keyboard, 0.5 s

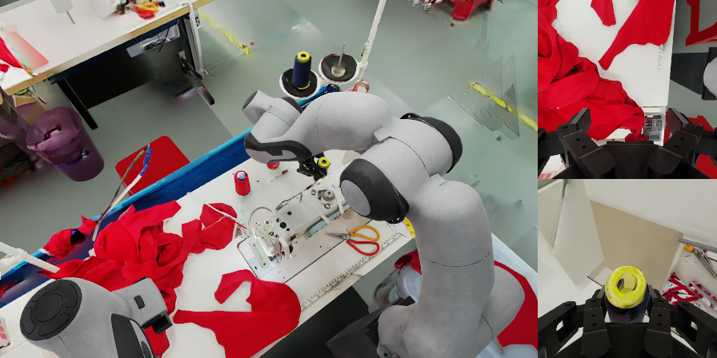R 172 941 557, 69 68 -26, -37 2 -93, 39. L -246 740 49, 1 100 -3, 57 -3 -82, 85. Camera 1037, 0 88 48, 100 0 0

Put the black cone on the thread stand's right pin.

R> d1 x39
